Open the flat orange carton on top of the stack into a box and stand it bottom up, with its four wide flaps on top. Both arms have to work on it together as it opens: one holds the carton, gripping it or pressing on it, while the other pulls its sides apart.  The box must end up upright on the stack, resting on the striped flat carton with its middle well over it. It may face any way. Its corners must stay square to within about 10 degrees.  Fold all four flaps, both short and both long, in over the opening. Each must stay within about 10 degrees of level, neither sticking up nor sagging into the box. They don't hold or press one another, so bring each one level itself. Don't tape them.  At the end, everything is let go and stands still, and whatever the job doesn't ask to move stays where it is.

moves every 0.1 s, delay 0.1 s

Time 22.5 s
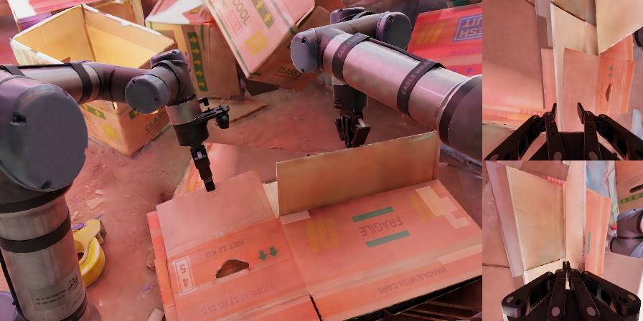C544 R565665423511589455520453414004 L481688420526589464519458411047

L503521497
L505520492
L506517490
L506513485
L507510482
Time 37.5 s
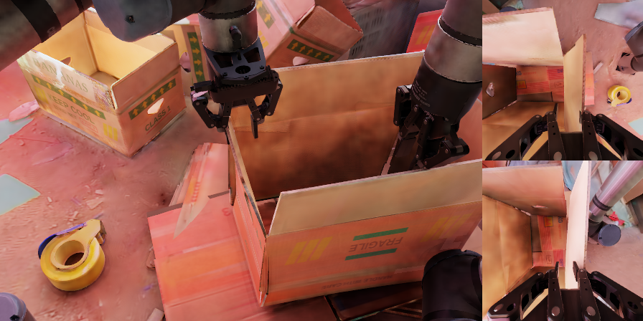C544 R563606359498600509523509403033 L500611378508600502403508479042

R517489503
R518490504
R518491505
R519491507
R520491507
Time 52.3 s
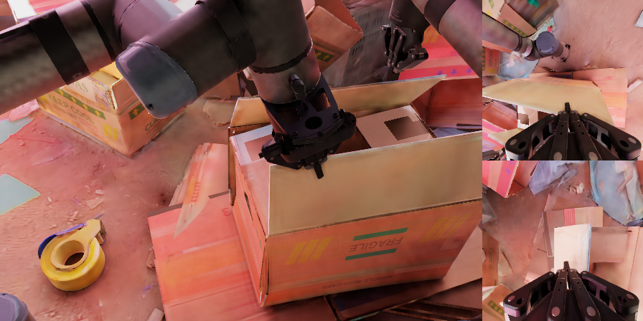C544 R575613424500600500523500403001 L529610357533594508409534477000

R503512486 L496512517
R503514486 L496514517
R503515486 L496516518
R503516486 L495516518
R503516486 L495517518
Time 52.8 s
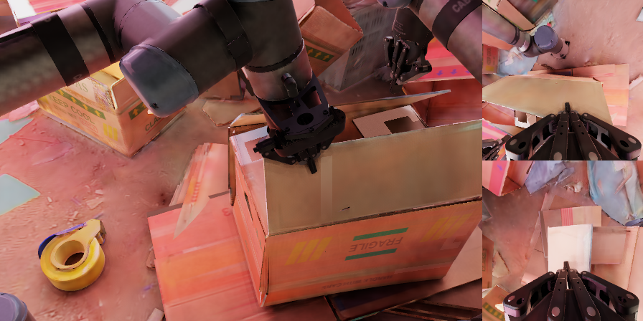C544 R577616420500600500523500403001 L528613362533594508409534477000

R503516486 L495517518
R502513489 L496515515
R502514490 L497516513
R501515492 L497518512
R501517493 L497520511
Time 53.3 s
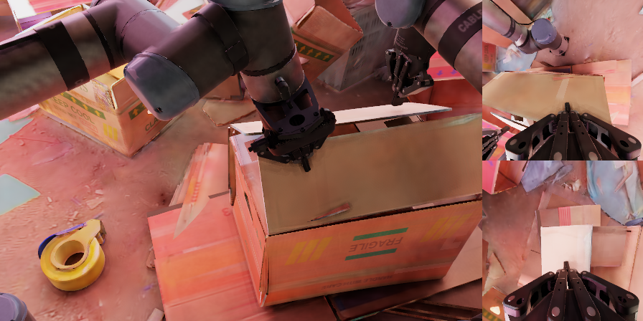C544 R578621416500600500523500403001 L527618367533594508409534477000

R501518493 L497522511
R501519493 L497523511
R501519493 L497523511
R501517494 L497521510
R500517495 L498521508
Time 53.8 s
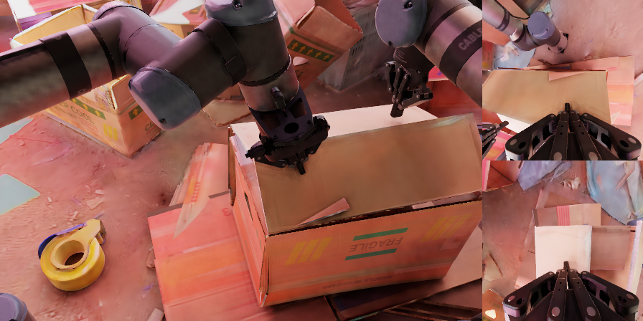C544 R578627414500600500523500403001 L526624371533594508409534477000

R500516496 L498522507
R500517497 L499524505
R500517497 L499525505
R500517498 L499525504
R500516498 L499523503
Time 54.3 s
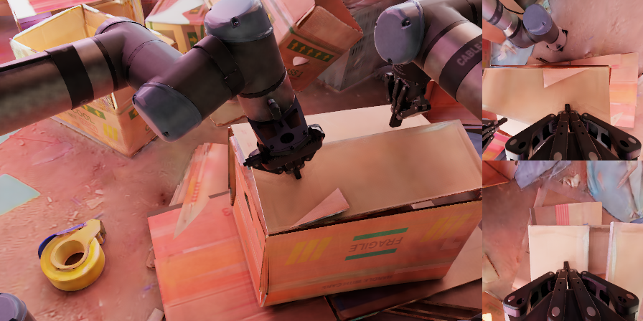C544 R578632412500600500523500403001 L525630373533594508409534477000

R499515499 L500522502
R509491502500500500529 L488498498500500500529
R518467505500500500529 L476475494500500500529
R528445508500500500540 L464453491500500500540
R534431509500500500540 L457439488500500500540
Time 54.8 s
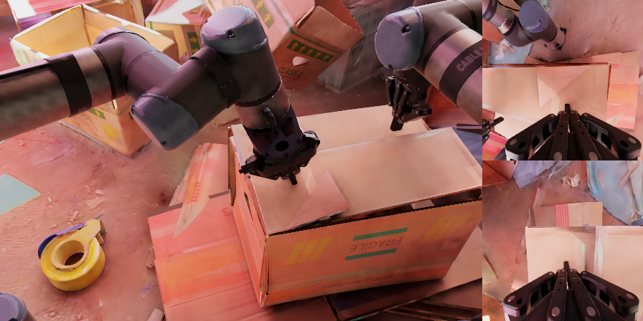C544 R580632412500600500523500403005 L523632373533594508409534477005

R538423510500500500540 L453430487500500500540
R539420510500500500540 L451427486500500500540
R530438507500500500540 L462444489500500500540
R521457505500500500540 L474461492500500500540
R512476502500500500540 L485478495500500500540
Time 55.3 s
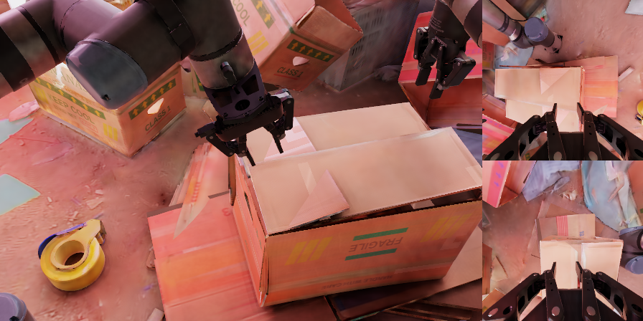C544 R591611415500600500523500403051 L510613370533594509409534477052

R506488501500500500531 L493489498500500500529
R502494501500500500518 L497495499500500500516
R501497501500500500510 L499498499500501500509
R500499501500500500505
hold
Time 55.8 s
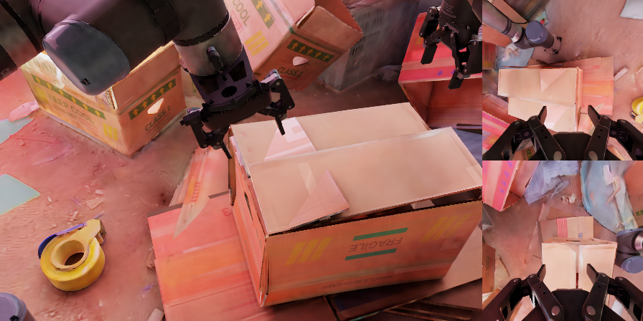C544 R593606415500600500523500403087 L507608369533594509409534477087

hold
hold
hold
hold
hold
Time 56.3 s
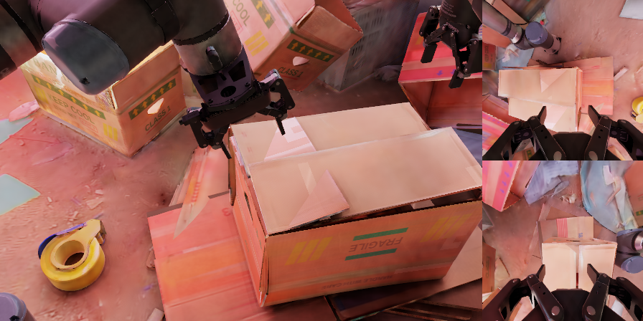C544 R593606416500600500523500403088 L507608369533594508408534478087

hold
hold
hold
hold
hold
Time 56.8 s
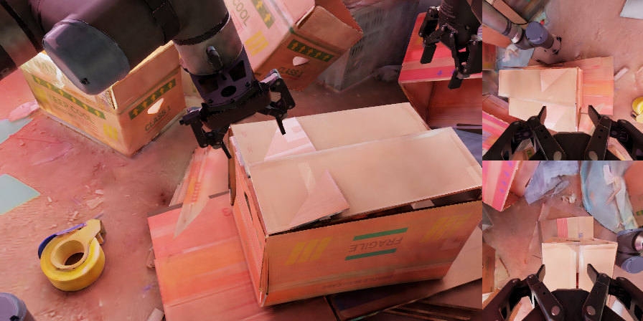C544 R593606416500600500523500403088 L507608369533594508409534478087

hold
hold
hold
hold
hold
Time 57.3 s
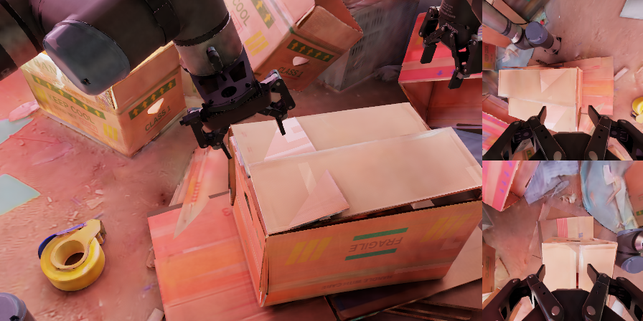C544 R593606416500600500523500403088 L507608369533594508409534478087

done
